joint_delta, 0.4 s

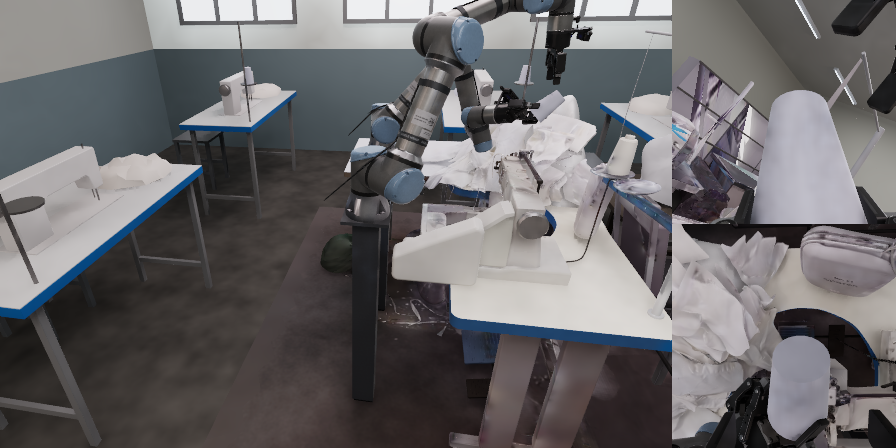R joints -47 -116 -50 -99 87 43, 604 59 514, 9 0 -100, 0 -100 0, 87. L joints -83 -130 -120 90 45 -53, 587 54 415, 75 -61 24, -61 -51 61, 69. Camera 144 -1607 812, -17 86 -48, 98 18 -2

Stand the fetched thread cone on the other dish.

R500506459538491500501 L499500502501501498460
